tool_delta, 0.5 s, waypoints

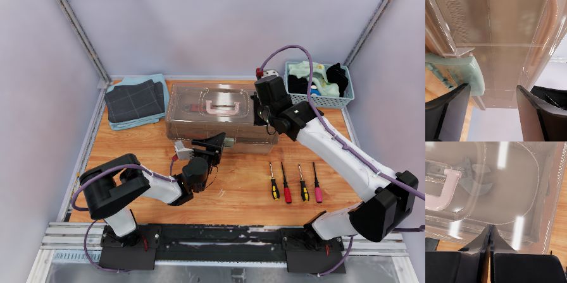R 141 622 465, -11 64 76, 99 0 14, 0. L 18 702 415, 24 9 97, 3 -100 8, 60. Camera 854, -1 86 50, 100 2 0

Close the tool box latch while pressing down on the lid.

R510503473500493498517 L509491460500503500499
